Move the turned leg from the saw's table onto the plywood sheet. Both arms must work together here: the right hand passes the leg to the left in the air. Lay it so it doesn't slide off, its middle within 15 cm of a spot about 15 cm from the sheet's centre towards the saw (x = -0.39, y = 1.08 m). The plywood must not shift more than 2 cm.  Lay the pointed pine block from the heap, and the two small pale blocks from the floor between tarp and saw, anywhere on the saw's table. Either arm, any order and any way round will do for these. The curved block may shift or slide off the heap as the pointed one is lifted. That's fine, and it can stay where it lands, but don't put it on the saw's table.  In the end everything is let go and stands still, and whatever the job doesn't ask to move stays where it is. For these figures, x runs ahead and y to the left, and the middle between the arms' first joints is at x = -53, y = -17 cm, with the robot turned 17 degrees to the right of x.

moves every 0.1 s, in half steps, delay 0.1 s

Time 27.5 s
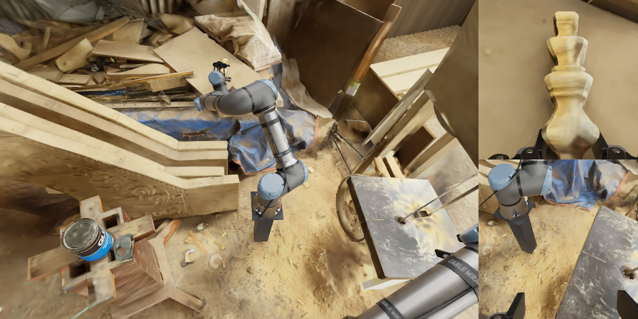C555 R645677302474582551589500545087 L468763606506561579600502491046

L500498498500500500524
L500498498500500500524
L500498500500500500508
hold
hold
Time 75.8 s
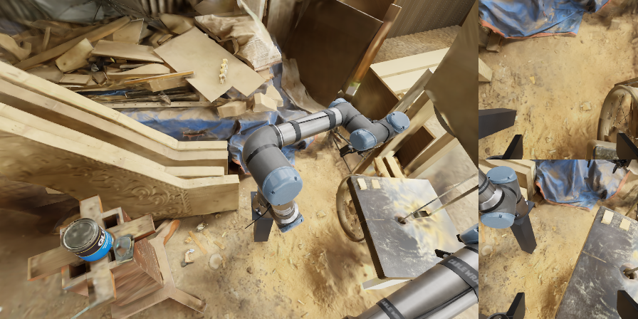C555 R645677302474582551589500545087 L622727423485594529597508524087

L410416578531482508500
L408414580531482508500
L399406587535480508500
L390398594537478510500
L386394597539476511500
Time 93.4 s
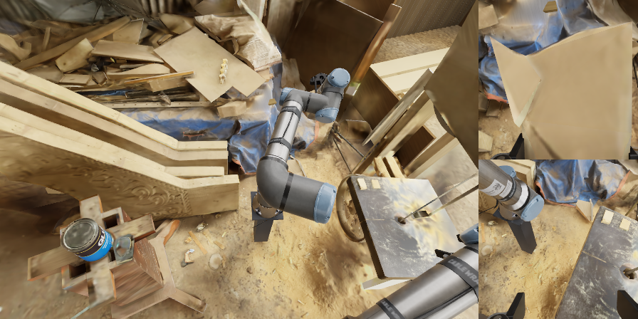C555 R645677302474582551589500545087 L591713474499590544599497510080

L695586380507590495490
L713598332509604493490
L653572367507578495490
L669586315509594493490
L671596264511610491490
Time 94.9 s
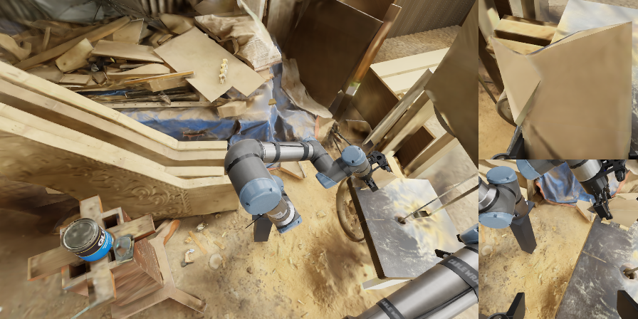C555 R645677302474582551589500545087 L649747388559580509520496402080

L489526390505538495490
L492516435502522496490
L494510465500512498490
L496506483500506500490
L497504492
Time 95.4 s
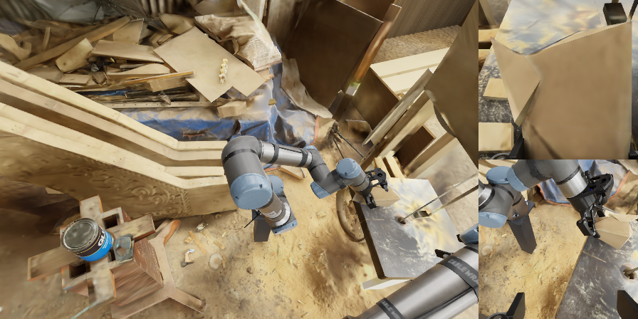C555 R645677302474582551589500545087 L648750375562578501505498400080

L498504496
L498502498
hold
L510508499
L520514500
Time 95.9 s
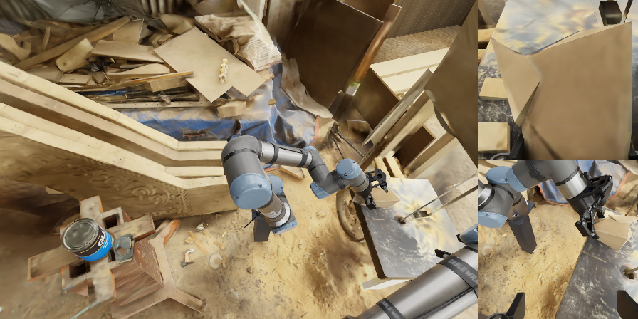C555 R645677302474582551589500545087 L648750374562578501504498400080

L530518500
L538520501
L540520501
L538518501
L536518500
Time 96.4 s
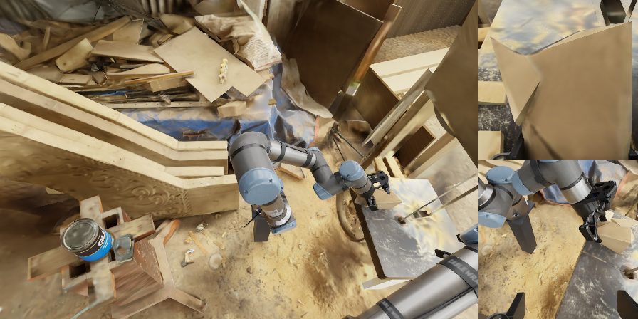C555 R645677302474582551589500545087 L652754374562579500503498400080

L528512501
L524512503
L522512503
L520514502
L520514502
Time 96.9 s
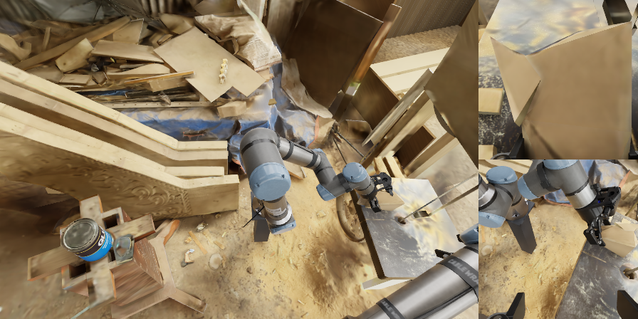C555 R645677302474582551589500545087 L656757374562579500503498400080

L518514502
L516512502
L516510502
L514508502
L514508502
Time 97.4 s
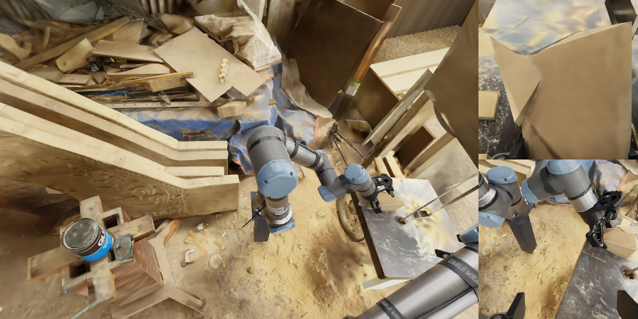C555 R645677302474582551589500545087 L658759373561579500503498400080

L512506503
L512506503
L510506503
L510504503
L510504503
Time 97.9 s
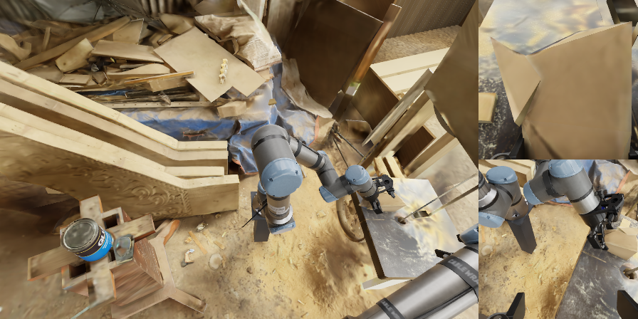C555 R645677302474582551589500545087 L659761373562579500503498400080

L510504503
L510502503
L510502503
L508502501
L508502501
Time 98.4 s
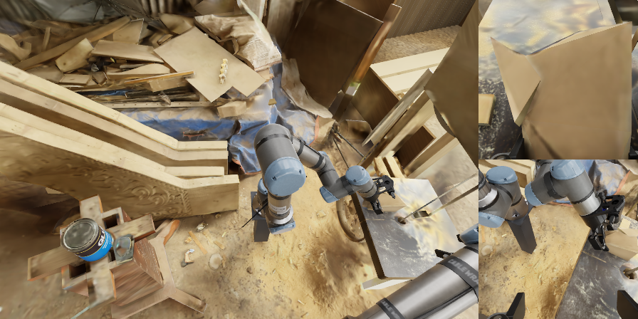C555 R645677302474582551589500545087 L660761374562579500503498400080

L508502501
L508502503
L508504503
L508502503
L506500503
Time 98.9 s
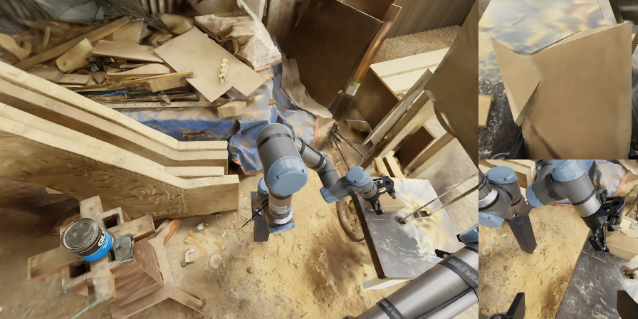C555 R645677302474582551589500545087 L661763373562579500503498400080

L506498503
L504498502
L504498502
L504498502
L502498502
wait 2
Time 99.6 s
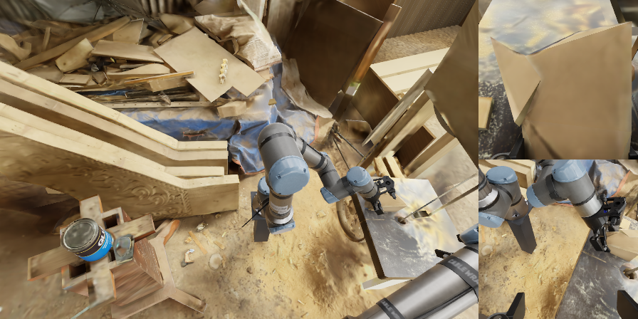C555 R645677302474582551589500545087 L661762374562579501504498400080

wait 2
L500500500500500500514
L500500500500500500508
L500500500500500500508
L500500500500500500508
L500500500500500500508
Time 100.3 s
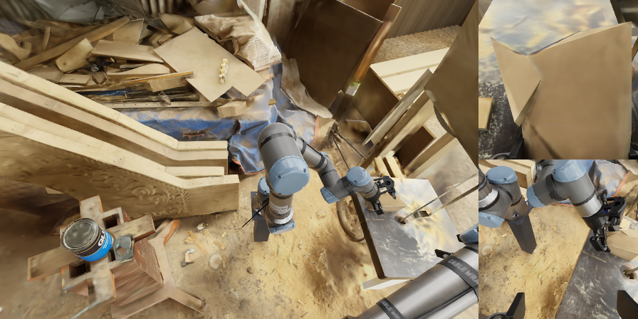C555 R645677302474582551589500545087 L662762374562579501504498400084

hold
hold
hold
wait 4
L478460501
L457420503
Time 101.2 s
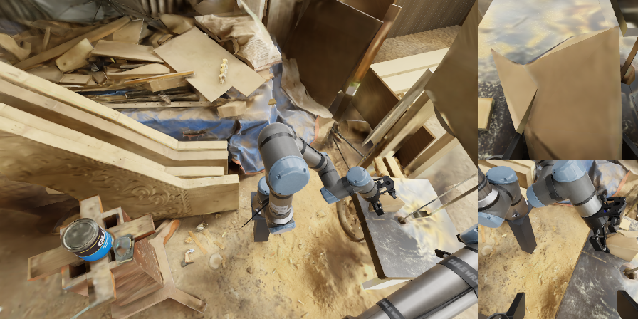C555 R645677302474582551589500545087 L661762374562579501504498400087

L437388521
L423368539
L418368567
L415372589
L417380607
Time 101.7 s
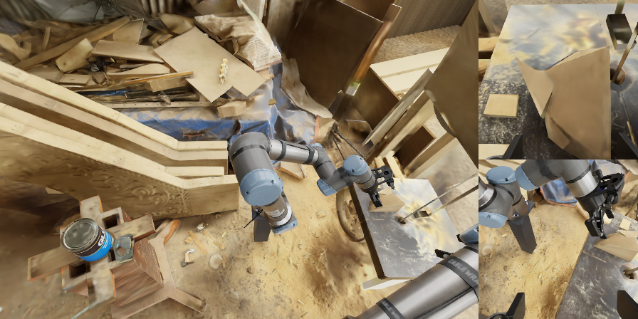C555 R645677302474582551589500545087 L652745380562579501504498400087

L416386617
L437414591
L437416593
L436414597
L431406609
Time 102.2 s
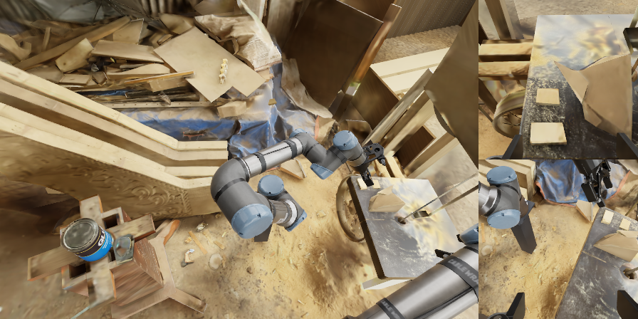C555 R645677302474582551589500545087 L641730395562579501504498400087

L426398618
L421394624
L421392626
L438416595
L458442564
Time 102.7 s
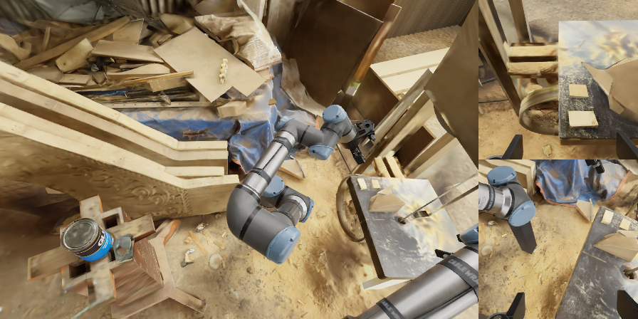C555 R645677302474582551589500545087 L630715413562579501504498400087

L476466535
L488482517
L493492507
L498496502
hold
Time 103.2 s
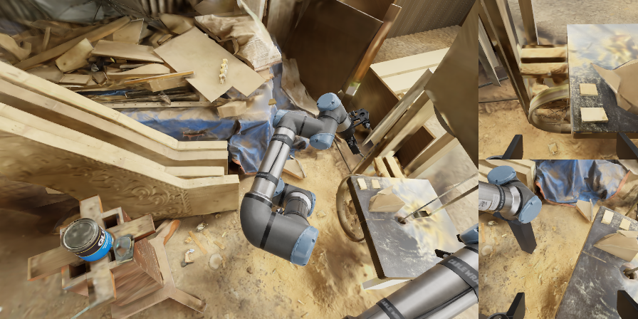C555 R645677302474582551589500545087 L627711418562579501504498400087

hold
hold
hold
hold
hold
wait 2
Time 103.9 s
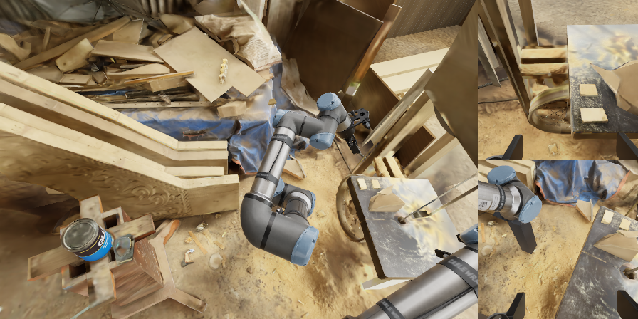C555 R645677302474582551589500545087 L627710418562578501504498400087

hold
hold
hold
hold
hold
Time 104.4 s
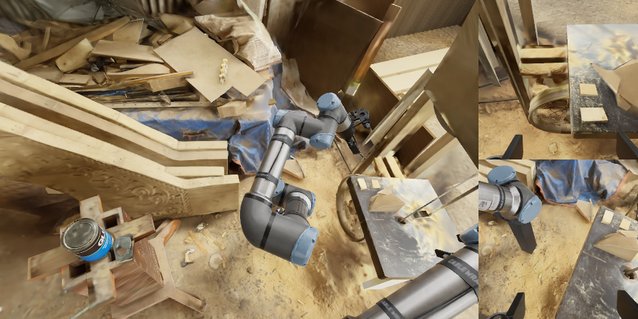C555 R645677302474582551589500545087 L627711418562578501504498400087

hold
hold
hold
hold
hold
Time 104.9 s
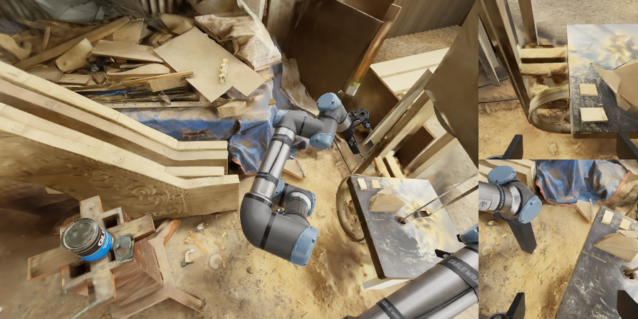C555 R645677302474582551589500545087 L627711418562578501504498400087

done
